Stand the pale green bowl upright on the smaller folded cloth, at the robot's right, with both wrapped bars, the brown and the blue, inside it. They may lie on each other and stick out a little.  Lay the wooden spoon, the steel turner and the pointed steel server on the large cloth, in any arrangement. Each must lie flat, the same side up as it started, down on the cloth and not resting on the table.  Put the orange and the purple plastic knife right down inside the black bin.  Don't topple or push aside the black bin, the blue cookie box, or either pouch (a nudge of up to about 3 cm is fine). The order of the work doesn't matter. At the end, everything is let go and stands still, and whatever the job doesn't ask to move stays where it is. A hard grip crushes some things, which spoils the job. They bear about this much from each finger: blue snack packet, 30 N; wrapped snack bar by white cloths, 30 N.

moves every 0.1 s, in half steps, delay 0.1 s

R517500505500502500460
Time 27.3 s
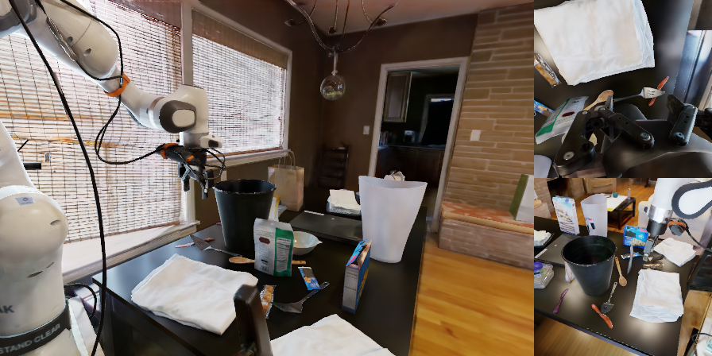C511 R445565458496599515417488555089e391462349

R534500508502502502460
R570504518503506504460
R603508528505508505466
R642516541505508507476
R668522553508510509486
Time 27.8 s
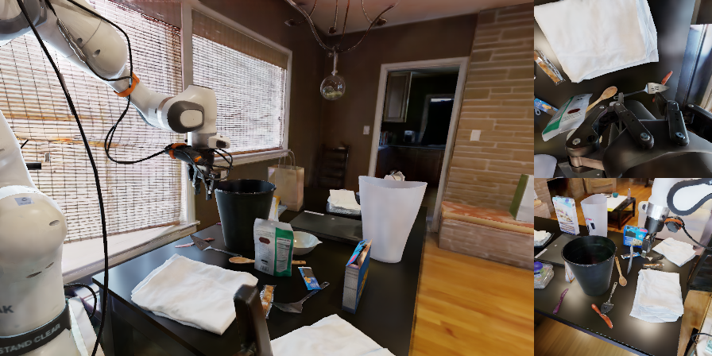C511 R456565460495598517420486558046e397463355

R682530562508510511500
R688534569510512512500
R684540574510512512500
R680544575510512512500
R672548574508510513500
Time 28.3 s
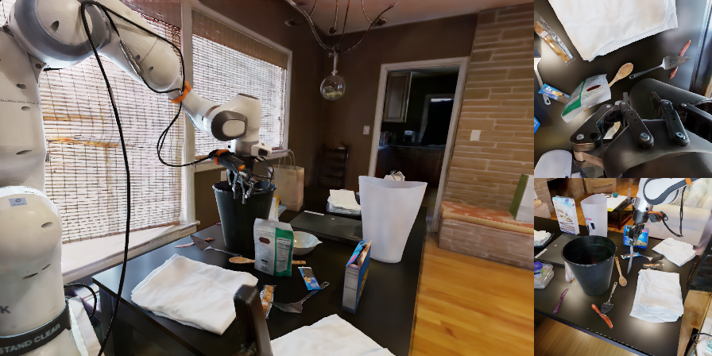C511 R485569468492597523426479564042e412466370

R664552574509510515500
R659560570511512516500
R659568567511512516500
R655582557513514518500
R651592550515514518500
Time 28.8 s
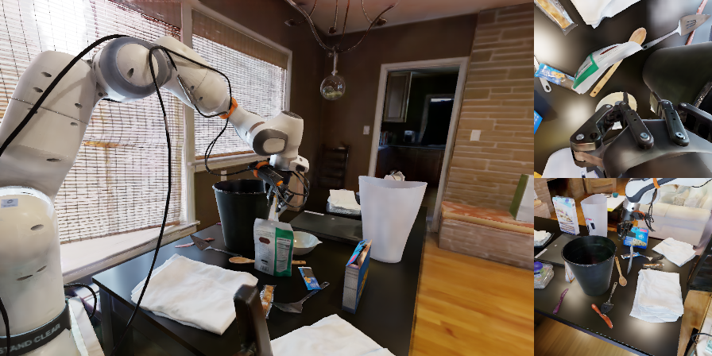C511 R514579478488595530435470570042e433480386

R646608542518516519500
R643618535518518521500
R633624528520518521500
R624626524522518520500
R600610524519514517500
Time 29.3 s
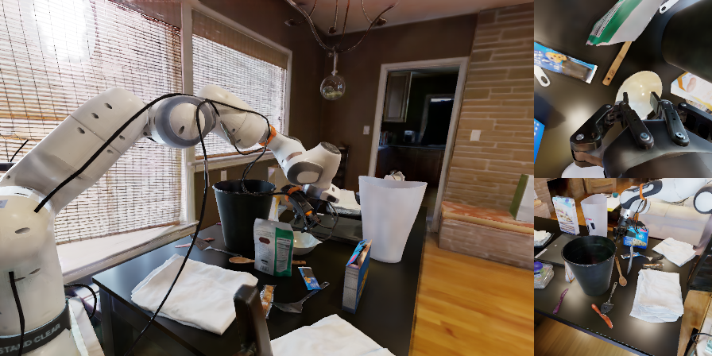C511 R540600481482590540449457575042e453504394

R578592526517510513500
R547566532514506510500
R525546538509504506500
R510522533507502505500
R503504526505502503500
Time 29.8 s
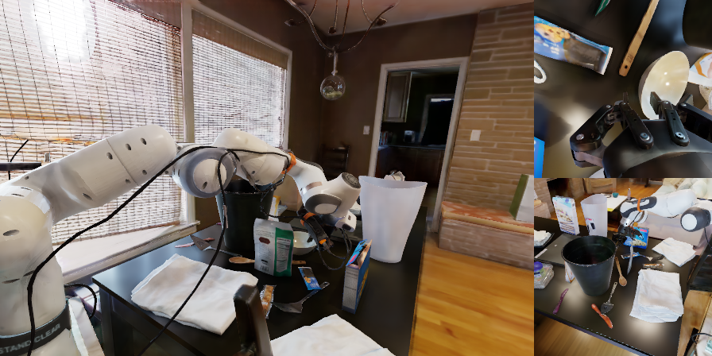C511 R551618484479586547456449574042e464528394

R501494516
R499490508
R497492505
R495496505
R496500503
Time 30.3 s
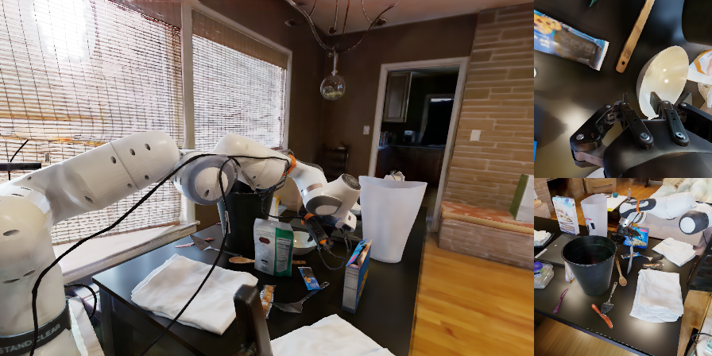C511 R552617485480585548456448573042e465531395

hold
hold
hold
hold
hold
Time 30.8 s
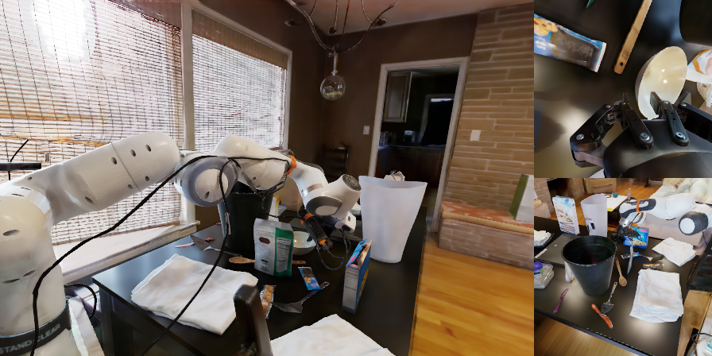C511 R551618486479585549457447573042e465532395

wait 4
R497510507
R493522516
R490534524
R488542535
R490540536
R494536534
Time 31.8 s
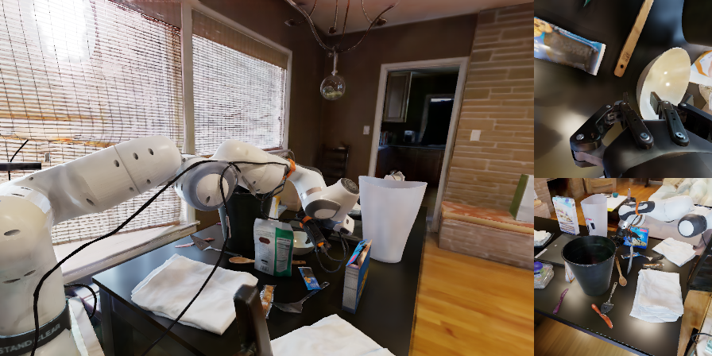C511 R550622488478585548457447573042e465535396

R498522525502502498460
R503512516502502498460
R506504511502502498461
R508498511502502498472
R507476507502502498481
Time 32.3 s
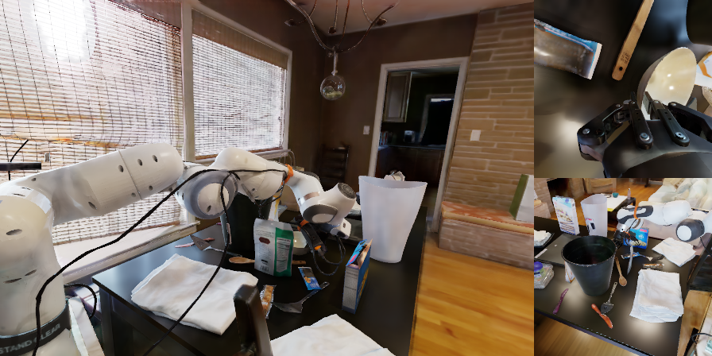C511 R548625490477585548458447573013e464539397

R506454501502502500492
R512434488503504504494
R518414474503504506494
R516412467506504509494
R514418467506504509494
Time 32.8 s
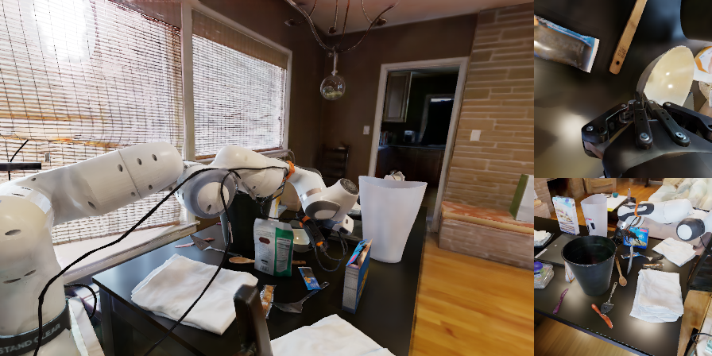C511 R551620489478584549459446574006e465538396

R504440479505502507494
R495460493503502506494
R486474503
R483478507
R485480507
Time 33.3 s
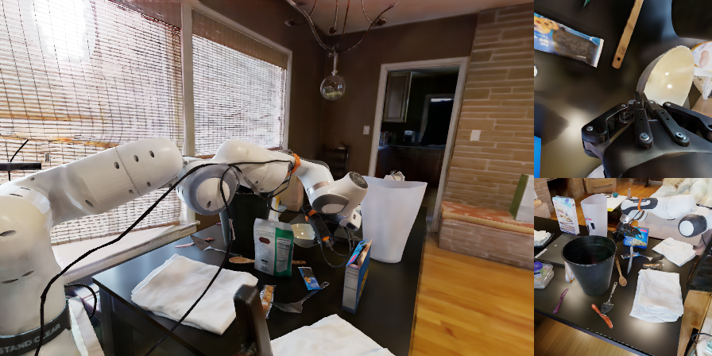C511 R554614485477583551462444574006e466535393

R487480504
R488482502
R490486500
R491494496
R493502495
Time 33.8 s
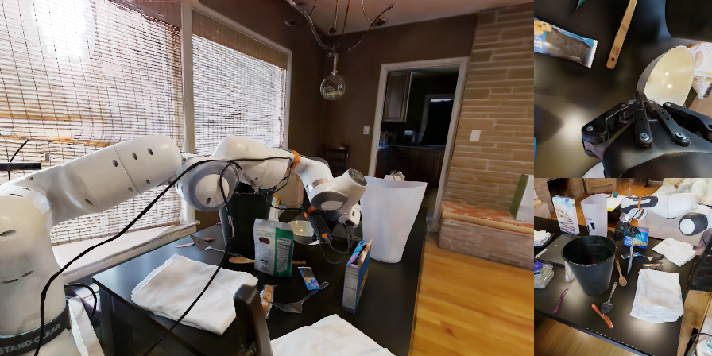C511 R553611486477582552462443573006e466533393

R497506496
R500506498
R504504499
R506502501
R506500501
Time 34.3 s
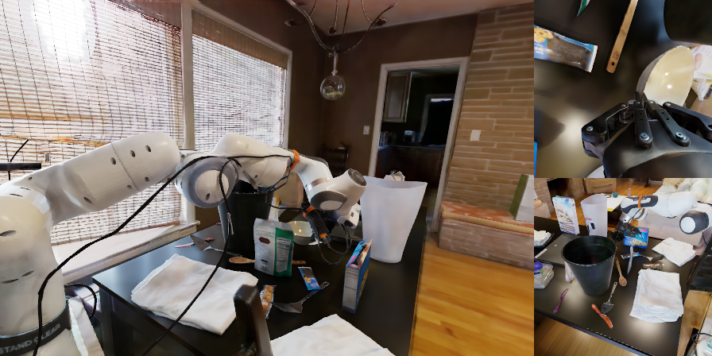C511 R551611486475582551463443574006e466531393

R506500501
R506500501
R506500501
R507500503
R505500503
R505500503
R503500504
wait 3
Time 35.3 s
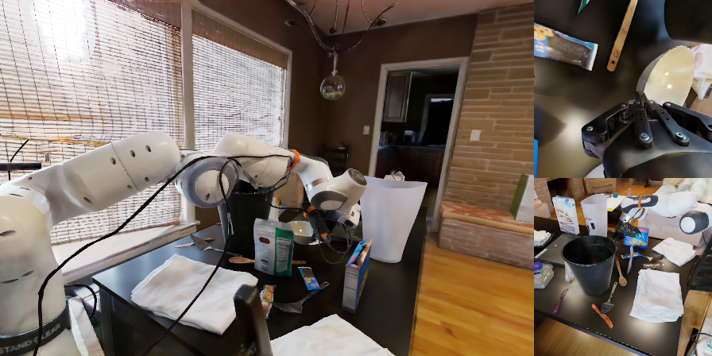C511 R552611485476582551463443574006e466531393

hold
R507492493502500502494
R513480481503502504494
R525456457506506509494
R533434435509508515494
R537408400510508521494
R540388375511510524494
R531386358510508523494
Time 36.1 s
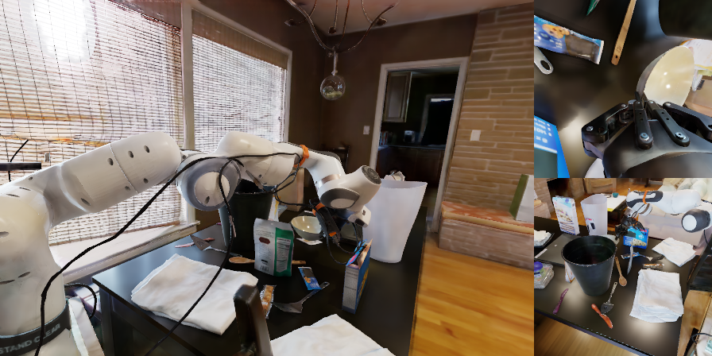C511 R559602476475579556468439572006e468531387

R520392354510506521494
R499410350508502519494
R482426349507498515494
R462448338506494511494
R448460329505492507494
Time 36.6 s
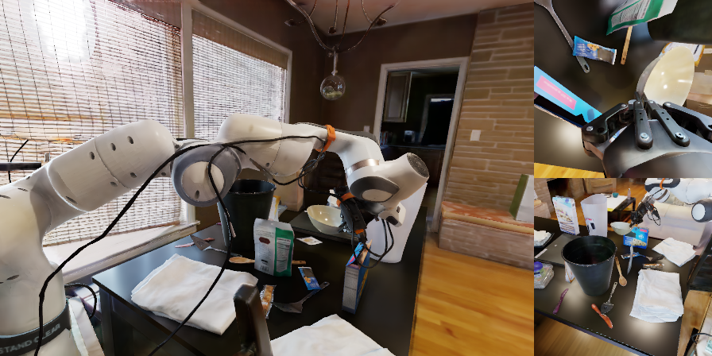C511 R567585448472573562475432569006e472522372

R435476323503490504494
R426486320502488500494
R420504317499488496494
R417518316497488494495
R422534319493488495494
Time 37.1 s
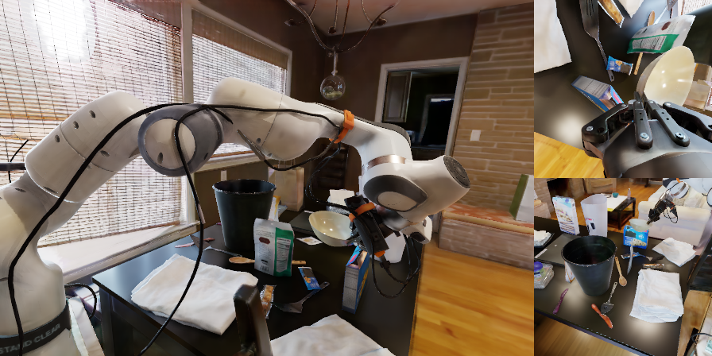C511 R563583412471571564468430564006e468506358

R429546324491490494494
R438558330486490492494
R447568335486492490494
R460580337482492489494
R468588337482494489494
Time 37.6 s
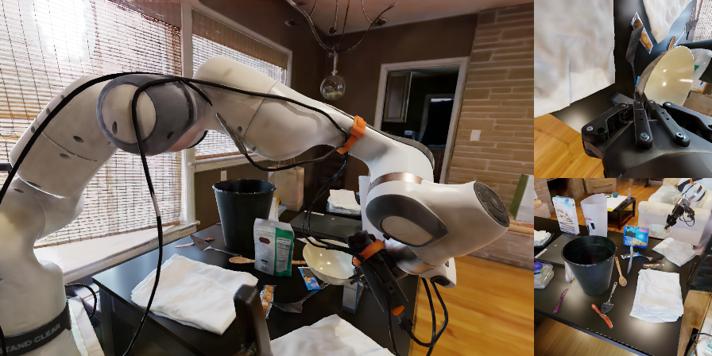C511 R557593384473575560461435565006e464500350

R475594344480494491494
R481598353480496493494
R486594381483496495494
R491586406485496497494
R491572439487496498494
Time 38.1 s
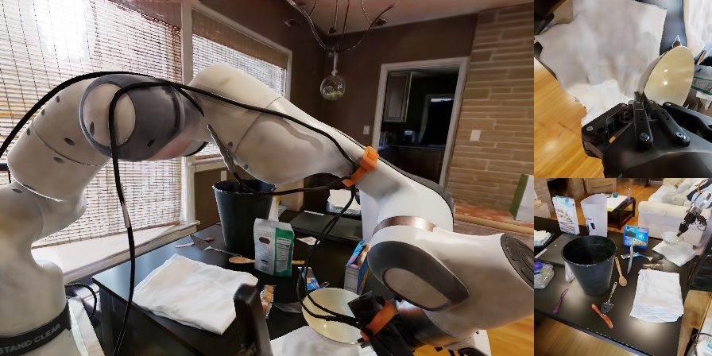C511 R556611356478582553456444570006e465503344

R490558459490496500494
R491542475490496502494
R490530481492496501494
R491518483492496503494
R491510485492496503494
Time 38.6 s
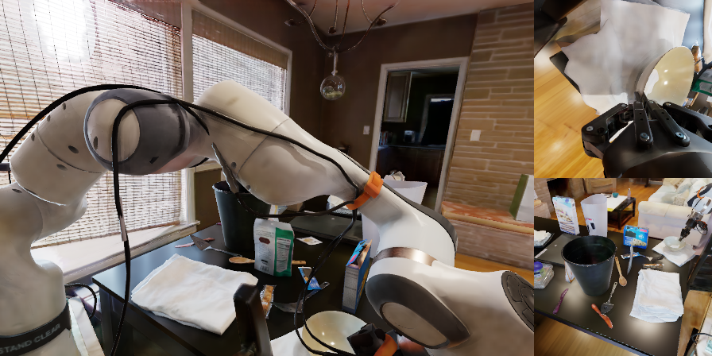C511 R556619352479583551455445571006e467506342

R493508485492496503531
R493508485492496503531
R493508485492496503529
R489510486492496503519
R490510488494498503509
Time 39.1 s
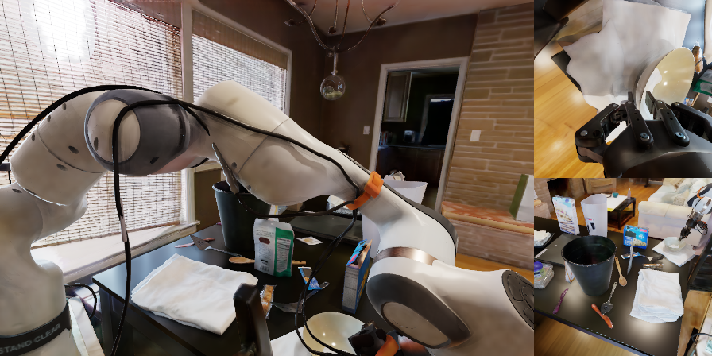C511 R556619352479584550454446571031e467506342

R490508492
R493506495
R495506497
R496504499
hold
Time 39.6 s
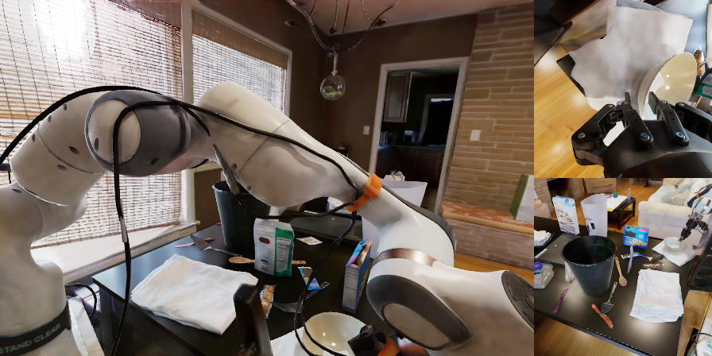C511 R555620350477584549454447571036e467506342

hold
hold
hold
hold
hold
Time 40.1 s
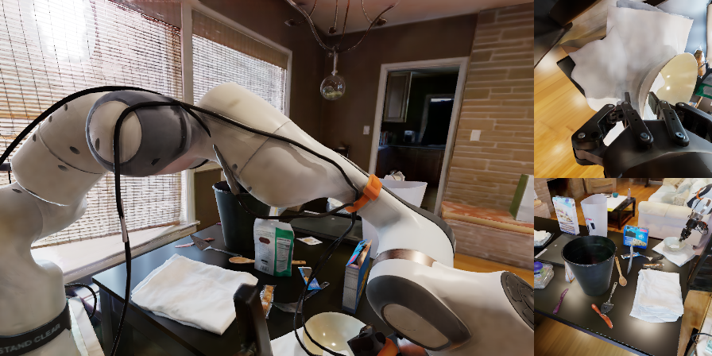C511 R555620350477585548454447571036e467506342

hold
R503484493
R508468486
R508452490498506502500
R508438497497510505500
R500428524495520507528
R495424548492528510528
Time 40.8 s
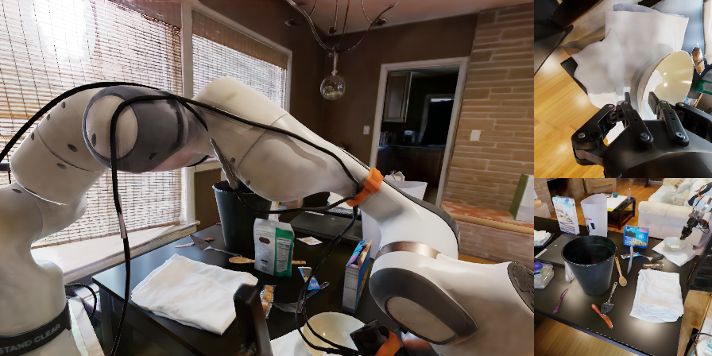C511 R556616349478585548458448574037e466504343

R480428589488544514525
R467432622487556519516
R459448652488568521506
R449462668490574522500
R446480662492572522500
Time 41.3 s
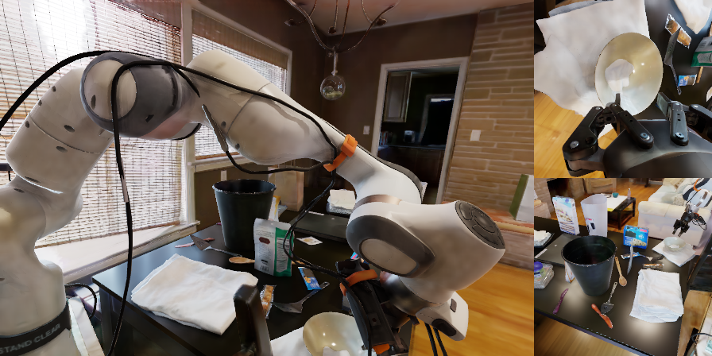C511 R554605368483587546488451587064e460494351

R446492650494570521500
R449504645496572523500
R454510647498574525500
R460516650501574526500
R469520650501574528500
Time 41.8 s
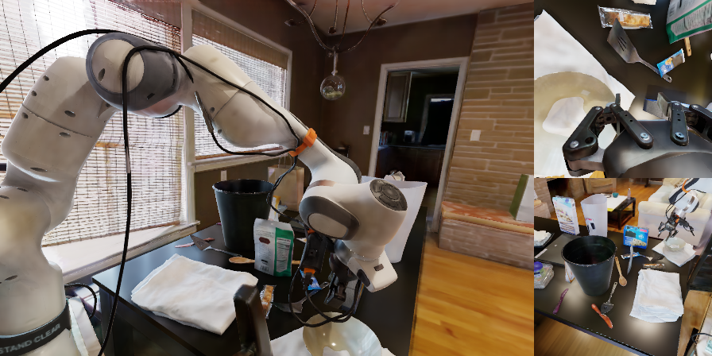C511 R546607401490587548539459582064e451486364

R479522642503570528500
R488524632503566528500
R498528624505564530500
R508536623506564531500
R517546625506564533500
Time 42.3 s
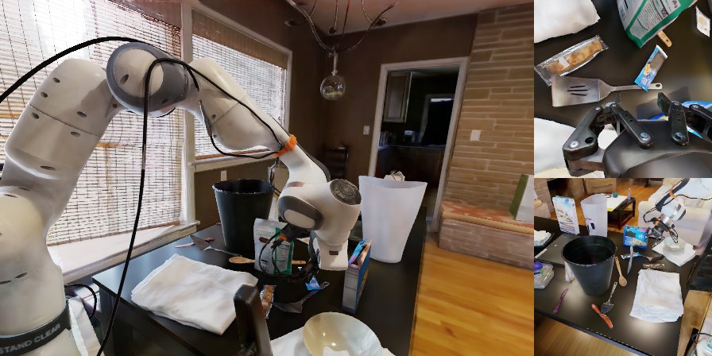C511 R541611424494586551573469561064e449486373

R528554629506564533500
R535556626508562533500
R538556621508558531500
R539554601509548527500
R540550584508540523500
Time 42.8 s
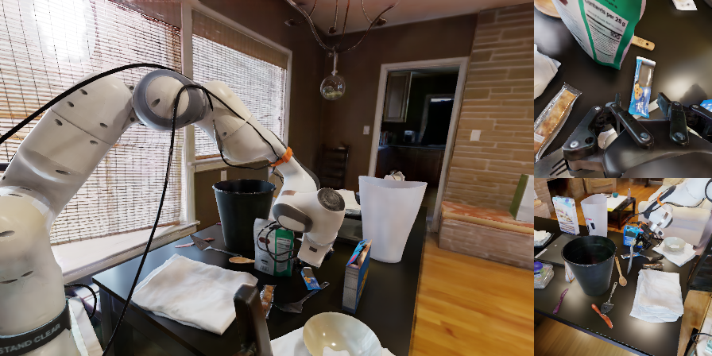C511 R541621447495584554596488527064e453494383

R535546561507528515500
R532544543508520509500
R528530529507512505500
R524518522506508501500
R522506518506506501500
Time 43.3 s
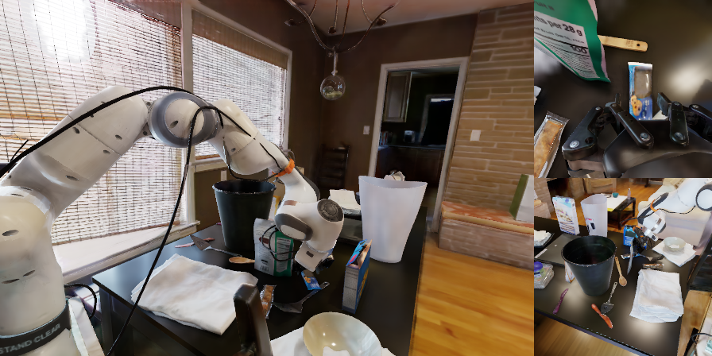C511 R543628452495583555599495516064e456501387

R520498519506504499500
R517496517506504499500
R515498518506504501500
R513500514506504501500
R510504508
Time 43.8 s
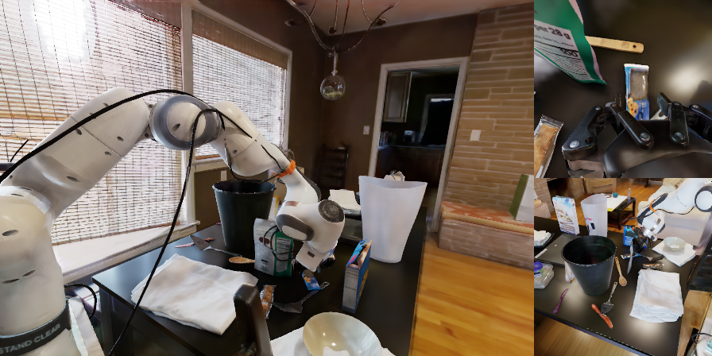C511 R545628454497583556599494515064e457503387

R507504503
hold
hold
hold
R496496501
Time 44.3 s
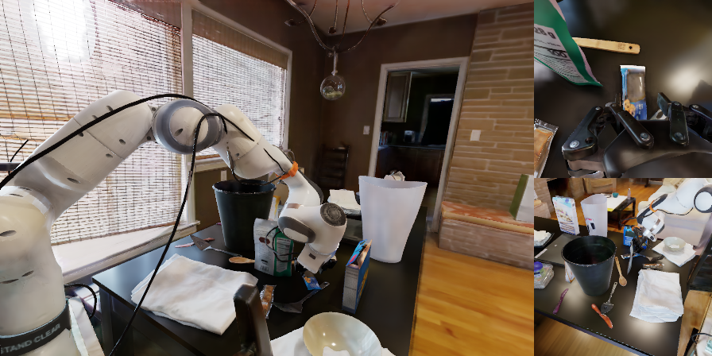C511 R546629454497582558599494513064e458504387

R496498501
R496498499
R496498499
R498498498
R498498498
R498498498
R498498498
R498498498
R498498498
R498498498
R498498498
R498498498
R494506503
R493514507
R493520507
R495528505
R498528502
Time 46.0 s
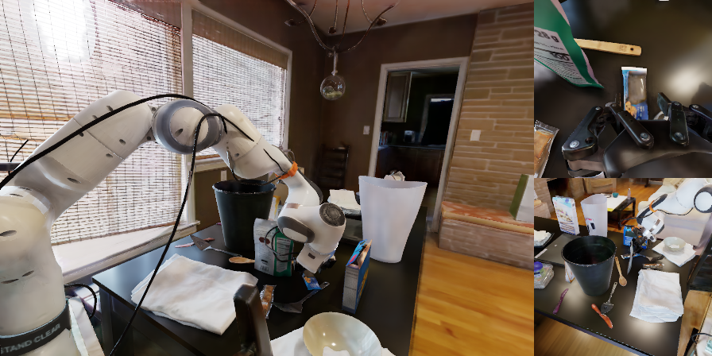C511 R545629455496581558599494514064e458504387

R500528502
R502524502
R505518503
R505514503
R505512503
